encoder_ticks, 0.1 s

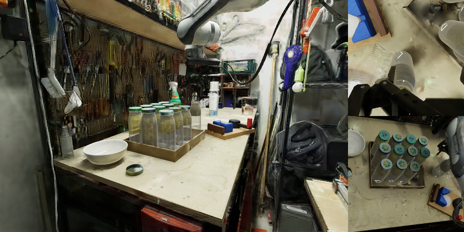R joints -2 27 -30 -84 14 111 14, 628 -302 191, 2 -1 -100, 75 66 1, 88. Camera 311 492 262, 46 -87 -19, -88 -47 -1
2020,2357,1710,1094,2211,3306,2208,88

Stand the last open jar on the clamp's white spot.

1948,2439,1718,1236,2240,3226,2139,87
